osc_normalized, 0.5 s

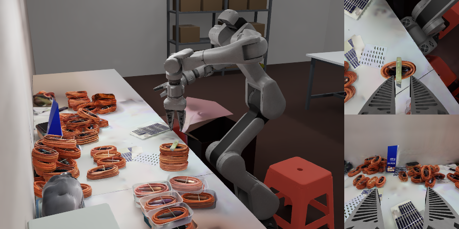R 335 -259 264, 93 0 -38, -1 -100 -1, 119. L 397 219 225, -9 -13 -99, -84 54 0, 39. Camera 965 1756 893, -31 -89 -34, -94 33 0

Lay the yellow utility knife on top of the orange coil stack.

[0.000, 0.000, 0.000, 0.000, 0.000, 0.000, -0.98, 0.000, -0.002, -0.001, 0.000, 0.000, 0.000, 0.34]
